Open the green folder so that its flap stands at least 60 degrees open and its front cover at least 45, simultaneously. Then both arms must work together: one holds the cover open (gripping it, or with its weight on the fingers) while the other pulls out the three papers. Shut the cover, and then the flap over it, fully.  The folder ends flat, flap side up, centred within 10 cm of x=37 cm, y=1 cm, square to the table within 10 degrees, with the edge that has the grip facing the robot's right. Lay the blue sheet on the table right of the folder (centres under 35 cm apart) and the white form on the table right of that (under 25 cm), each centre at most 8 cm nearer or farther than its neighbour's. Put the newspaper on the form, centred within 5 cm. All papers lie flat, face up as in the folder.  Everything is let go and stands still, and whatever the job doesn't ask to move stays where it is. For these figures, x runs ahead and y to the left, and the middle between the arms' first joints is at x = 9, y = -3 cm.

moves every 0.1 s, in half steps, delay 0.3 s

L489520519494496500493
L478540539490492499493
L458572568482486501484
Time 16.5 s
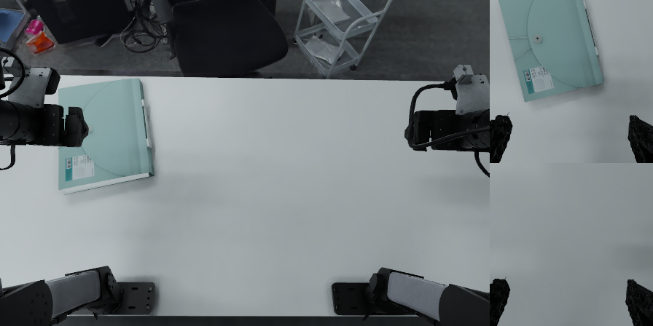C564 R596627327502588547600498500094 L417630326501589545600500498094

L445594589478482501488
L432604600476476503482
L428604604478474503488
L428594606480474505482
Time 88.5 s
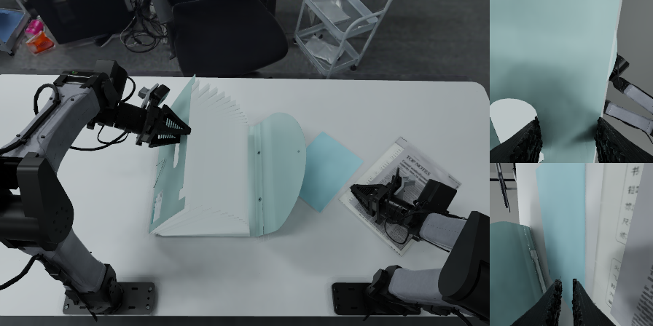C564 R580694325441548564533588464012 L474656339588547497547412500042

hold
hold
hold
hold
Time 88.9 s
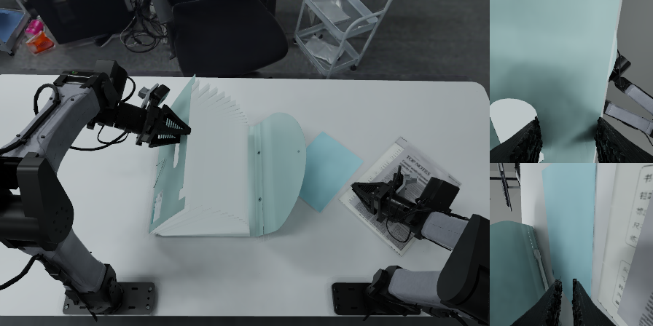C564 R580693325440548564533588465012 L474656339588547497547412500042

R500472502502502500495
R498444502502502500495
R450434495504490504495 L518508499501500512490
R401446484499478510500 L536516498501502522490
R358478470493468516500 L560534499502500540490
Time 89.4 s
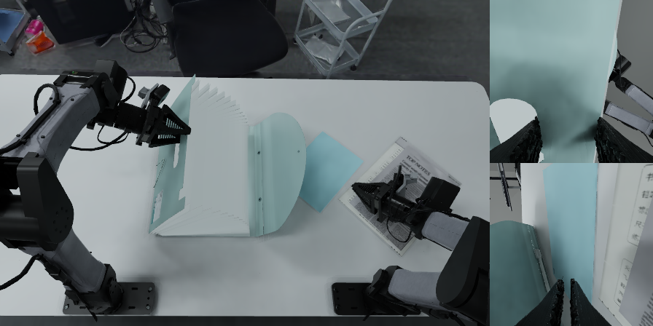C564 R580689326441547566534588467004 L474656339588547497547412500042

R348502463491470518500 L580544499503500552490
R381508473491480512500 L586556501503496558490
R414494495498490506500 L580564507504492562490
R453474515504500502500 L569576516506488564490
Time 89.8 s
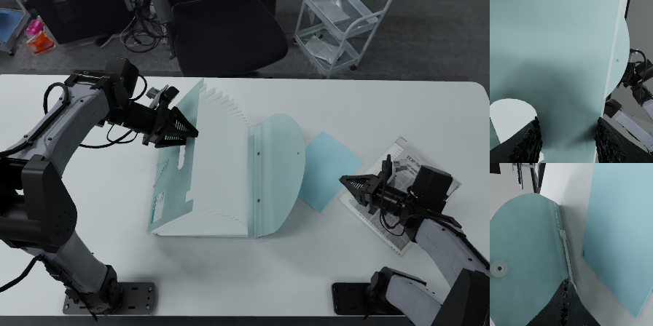C564 R564680324429542557536591478000 L479659338582557495557418499042

R469466520506504500500 L561590526506486566490
R487472521506508498500 L553608527506486566490
R495476524506508498500 L545616527508488569490
R499486520504510496500 L535616524510490569490
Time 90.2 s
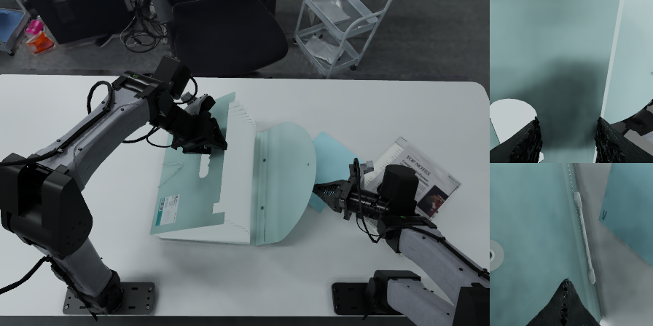C564 R548679319420540545534591478000 L493666335562578493578438495042

R497492518502508496500 L525616523510490571490
R497490516504508496500 L511612519510490567490
R497492516504508496500 L499608512508492565490
R497492516502508496500 L489590511507494552490
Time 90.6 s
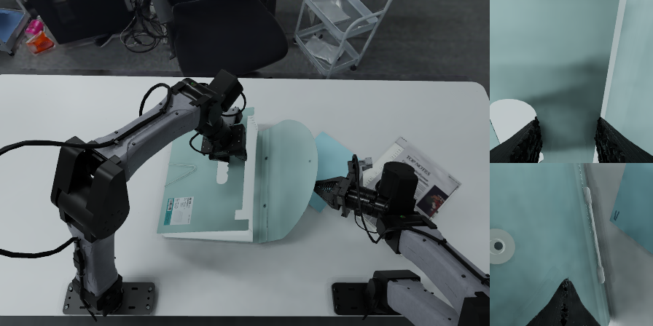C564 R546677320420539545533592479000 L503681336536593494593464495042

R497492514502506496500 L483576511507494545490
R497490516502506498500 L479554509506496530490
R497492514502506498500 L480542507505496522490
R495494512502506498500 L482534507505498518490
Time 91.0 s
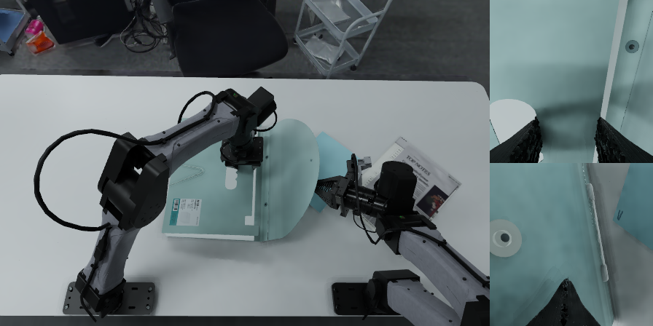C564 R546676320420539546534592480000 L507692336512599496599488495042

R495492512502506496500 L482532507505498516490
R495490514502508496500 L484530507505498516490
R497490514502508496500 L484530507505500516490
R497492514502508498500 L486526507505500514490
